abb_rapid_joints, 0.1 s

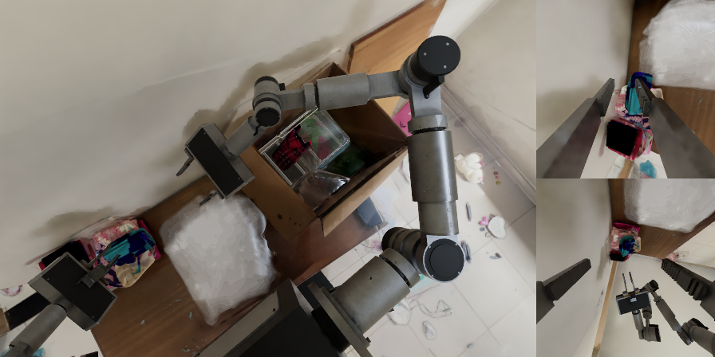R joints 9 56 -12 -93 124 41 130, 410 -84 415, 11 73 -68, -99 1 -16, 91. L joints -126 -79 133 -135 -35 117 24, 415 201 355, 38 -35 -86, -92 -1 -40, 27. Camera 208 -180 1114, 14 -10 -98, -62 -79 0
T_ROB_R: MoveAbsJ [9.1,56.2,-12.2,-92.5,124.4,40.9,129.9], vmax, fine, tool0;
T_ROB_R: g_MoveTo 90.9;
T_ROB_L: MoveAbsJ [-126.5,-79.5,132.7,-135.3,-35.3,117.0,23.9], vmax, fine, tool0;
T_ROB_L: g_MoveTo 27.2;

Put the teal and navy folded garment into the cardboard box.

T_ROB_R: MoveAbsJ [7.4,60.0,-13.6,-89.7,123.7,38.6,133.4], vmax, fine, tool0;
T_ROB_R: g_MoveTo 92.0;
T_ROB_L: MoveAbsJ [-126.3,-81.1,148.3,-136.5,-25.4,124.3,18.4], vmax, fine, tool0;
T_ROB_L: g_MoveTo 52.3;
